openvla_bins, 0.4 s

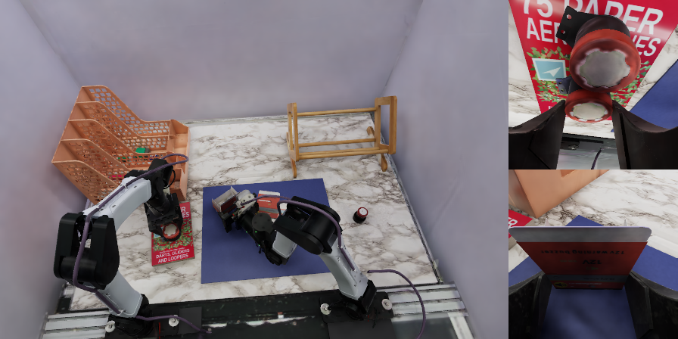R -80 127 1002, -65 -58 48, 76 -54 37, 81. L -270 189 940, 0 54 84, 94 -29 19, 51. Camera 934, -2 -56 -83

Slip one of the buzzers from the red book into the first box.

128 128 128 128 128 128 201 128 120 112 131 128 128 110
